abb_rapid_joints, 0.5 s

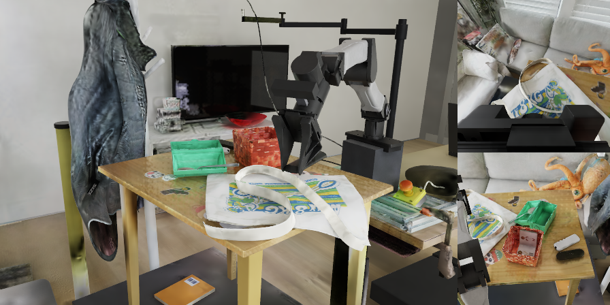R joints 25 149 141 -36 0 0, 581 272 84, 66 30 -69, 42 -91 0, 34. Camera 1140 924 367, -50 -82 -28, -85 52 0
MoveAbsJ [25.2,148.6,140.6,-35.8,0.4,0.4], vmax, fine, tool0;
g_MoveTo 34.4;

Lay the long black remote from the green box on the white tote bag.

MoveAbsJ [25.9,148.4,133.4,-29.1,0.0,0.1], vmax, fine, tool0;
g_MoveTo 0.0;
